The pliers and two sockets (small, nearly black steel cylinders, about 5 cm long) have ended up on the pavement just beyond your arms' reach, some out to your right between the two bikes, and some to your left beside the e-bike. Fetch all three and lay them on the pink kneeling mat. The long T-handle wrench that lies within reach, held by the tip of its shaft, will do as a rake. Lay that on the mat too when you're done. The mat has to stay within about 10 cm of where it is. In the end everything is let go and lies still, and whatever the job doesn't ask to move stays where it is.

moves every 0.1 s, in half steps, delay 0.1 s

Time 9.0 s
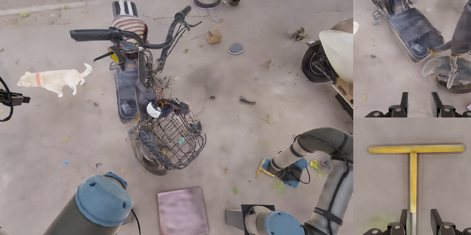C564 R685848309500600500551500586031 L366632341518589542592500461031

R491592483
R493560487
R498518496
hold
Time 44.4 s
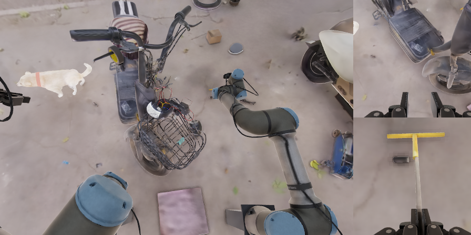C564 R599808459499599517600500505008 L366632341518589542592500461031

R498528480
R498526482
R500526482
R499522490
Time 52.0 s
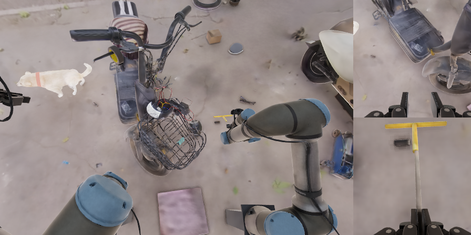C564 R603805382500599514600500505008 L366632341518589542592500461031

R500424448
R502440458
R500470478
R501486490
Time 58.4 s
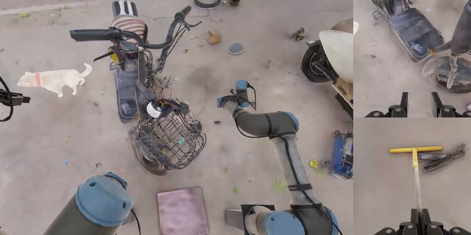C564 R627821460524593528576500435008 L366632341518589542592500461031

R483520483
R484524479
R484524479
R487518485
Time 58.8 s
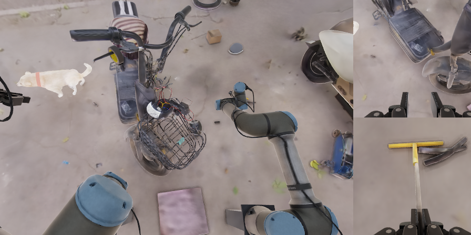C564 R624824458524593529576500435008 L366632341518589542592500461031

R487522485
R487526485
R485530483
R486528481
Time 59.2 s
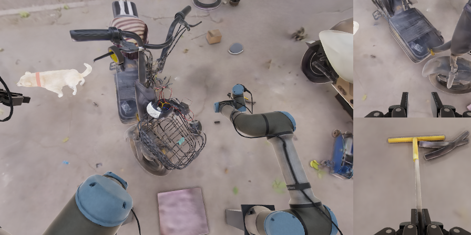C564 R622828455524593529576501435008 L366632341518589542592500461031

R486528481
R489522485
R491524487
R491526487
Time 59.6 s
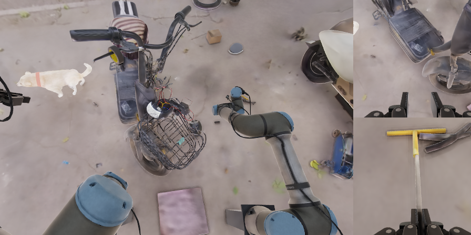C564 R620832453524593529576501435008 L366632341518589542592500461031

R489532483
R489530483
R487530483
R491522489
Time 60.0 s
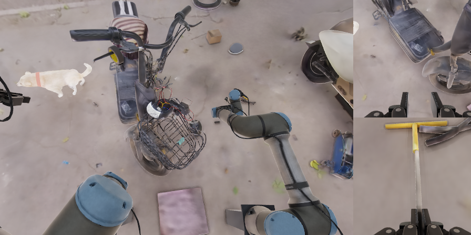C564 R618836451524593529576501435008 L366632341518589542592500461031

R491524489
R493526489
R491532489
R491532489
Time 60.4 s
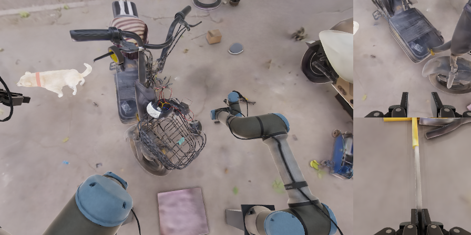C564 R617842448524593529576500435008 L366632341518589542592500461031

R491532489
R493520491
R493510483498498500492
R494500475498494500492
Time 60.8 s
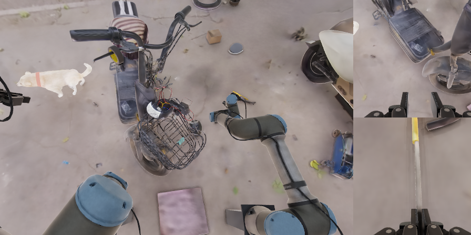C564 R616846447524593528576500435008 L366632341518589542592500461031

R493498467498492502492
R490494471498492502492
R491496469498494502492
R493496469498494500492
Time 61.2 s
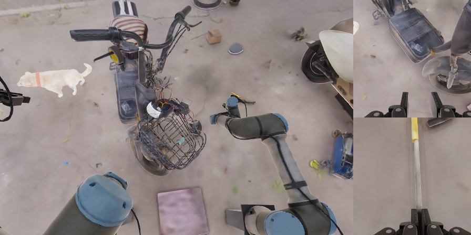C564 R615846441522593528579500439008 L366632341518589542592500461031

R494496479
R494496479500494502492
R494496477500494502492
R495496469498492502492
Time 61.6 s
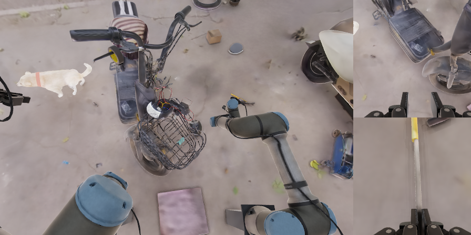C564 R614846436520594528581500442008 L366632341518589542592500461031

R497496470498492502492
R495496469498492502492
R495496467498492502492
R496496480
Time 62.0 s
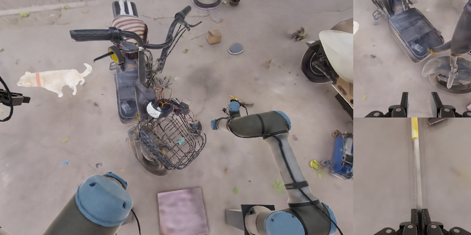C564 R613846431518594528584500445008 L366632341518589542592500461031

R496496478498494500492
R496496478498494500492
R497496468498492502492
R497496470498494502492
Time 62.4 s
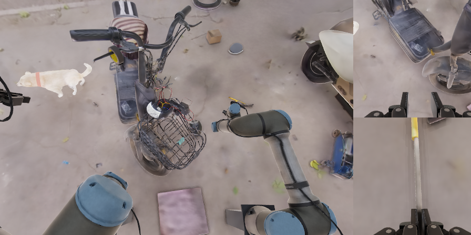C564 R613846426517595527586499449008 L366632341518589542592500461031

R497496468498494502492
R499496468498494502492
R498496480
R500498480500494500492
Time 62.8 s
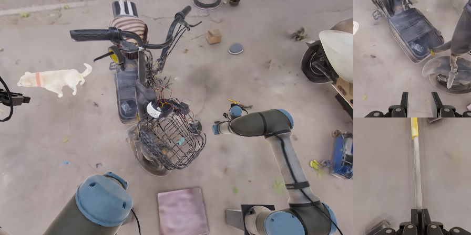C564 R613846420515595526588500452008 L366632341518589542592500461031

R500496476500494500492
R499496468498492500492
R499496470498492502492
R501496470498492502492
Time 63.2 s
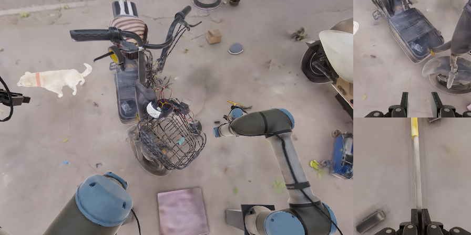C564 R613846415513596526590499456008 L366632341518589542592500461031

R501496468498492502492
R500496478
R500498478498496500492
R502498476498496500492
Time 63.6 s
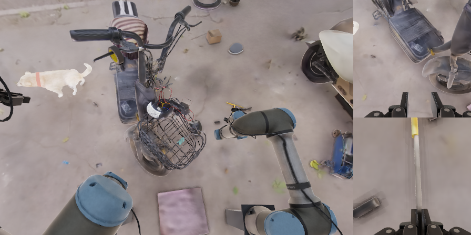C564 R613846410512596526591500459008 L366632341518589542592500461031

R503496468498492502492
R503496468498492502492
R503496468498492502492
R503498468498494500492
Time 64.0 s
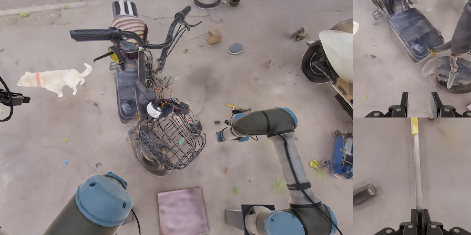C564 R613846405510596525593500463008 L366632341518589542592500461031

R502496478
R502496478498496500492
R502496476498494502492
R505498468498492502492
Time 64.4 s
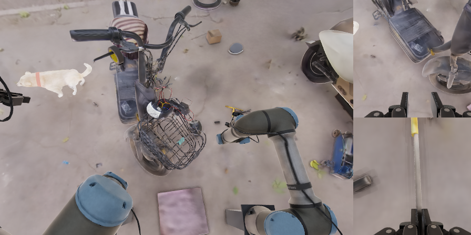C564 R614846400509597524594499466008 L366632341518589542592500461031

R505498468498492502492
R505496468498492500492
R505496468498492500492
R504496478
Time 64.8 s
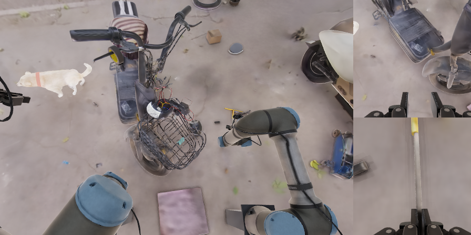C564 R615846394507597523596500471008 L366632341518589542592500461031

R506498480498496502492
R506496476498496502492
R507498468498494502492
R507496468498492500492
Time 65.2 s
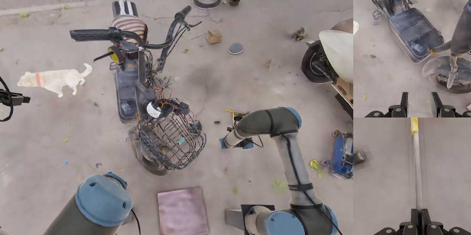C564 R616846390506597522597500474008 L366632341518589542592500461031

R509498471498492500492
R509496469498492500492
R504498478
R506496478498496500492
